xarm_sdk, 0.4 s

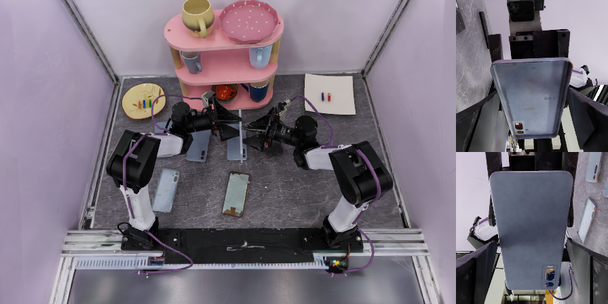R 309 -28 201, 35 94 1, -1 1 -100, 85. L 340 2 201, 17 -99 1, 0 1 100, 80. Camera -166 -2 989, 46 4 -89, 0 -100 -4
right.set_servo_cartesian([309.0, -28.3, 201.4, -89.5, 0.5, -20.3])
right.set_gripper_position(841)
left.set_servo_cartesian([340.0, 2.0, 200.5, 89.5, 0.2, 9.7])
left.set_gripper_position(793)

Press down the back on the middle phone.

right.set_servo_cartesian([301.5, -20.4, 200.4, -89.8, -0.1, -18.4])
right.set_gripper_position(847)
left.set_servo_cartesian([340.0, 2.0, 200.5, 89.4, 0.2, 9.7])
left.set_gripper_position(676)
